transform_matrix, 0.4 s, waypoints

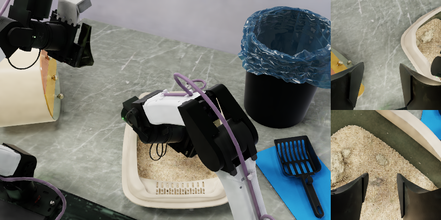R 285 -57 60, 70 -49 -53, -49 -86 15, 51. L 274 248 276, 78 -21 -59, -25 -97 1, 60. Camera -368 -250 903, 63 27 -73, 38 -92 -2
right matrix: 0.530 -0.485 0.695 0.285 -0.152 -0.861 -0.485 -0.057 0.834 0.152 -0.530 0.060; gripper: 0.051
left matrix: 0.577 -0.251 0.777 0.274 -0.142 -0.968 -0.207 0.248 0.804 0.009 -0.594 0.276; gripper: 0.060

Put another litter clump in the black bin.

right matrix: 0.527 -0.486 0.698 0.315 -0.161 -0.863 -0.480 -0.074 0.835 0.141 -0.532 0.025; gripper: 0.052
left matrix: 0.577 -0.251 0.777 0.274 -0.143 -0.968 -0.206 0.248 0.804 0.008 -0.595 0.275
